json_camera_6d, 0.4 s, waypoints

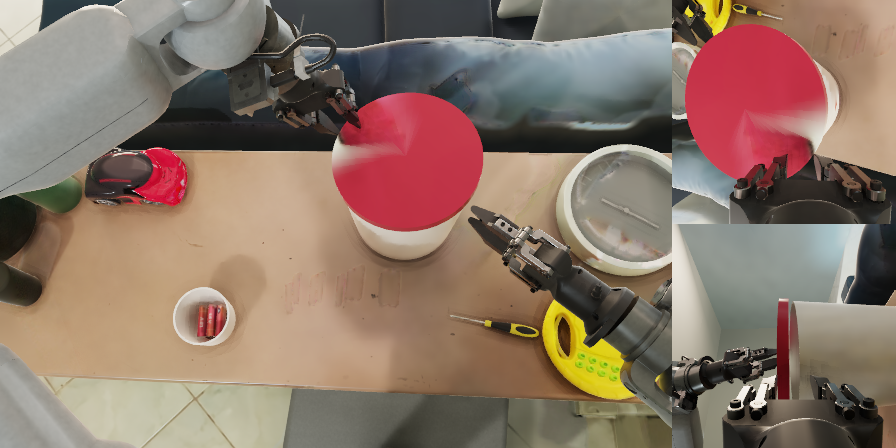R 175 -7 698, -74 -59 32, 13 34 93, 39. L 14 -128 741, 45 24 86, -89 23 40, 32. Camera 876, -9 -31 -95
{"right": {"position": [0.175, -0.007, 0.698], "rotation": [0.661, -0.730, 0.172, 0.128, 0.336, 0.933], "gripper": 0.039}, "left": {"position": [0.014, -0.128, 0.741], "rotation": [0.102, 0.945, -0.312, -0.887, 0.229, 0.402], "gripper": 0.032}}

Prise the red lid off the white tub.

{"right": {"position": [0.167, -0.017, 0.691], "rotation": [0.664, -0.729, 0.168, 0.142, 0.344, 0.928], "gripper": 0.026}, "left": {"position": [0.010, -0.126, 0.746], "rotation": [0.105, 0.942, -0.318, -0.891, 0.232, 0.391], "gripper": 0.030}}
